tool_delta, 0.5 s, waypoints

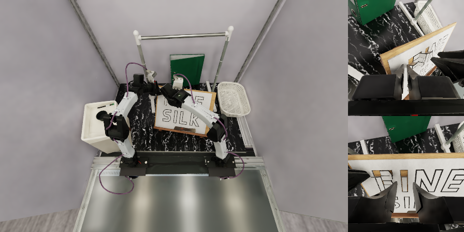R 6 689 567, 15 53 84, 98 2 -19, 36. L -105 705 619, 77 43 48, 64 -48 -60, 4. Camera 959, -2 86 51, 100 2 0

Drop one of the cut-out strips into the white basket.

R499497521499501499501 L497496496504500500501
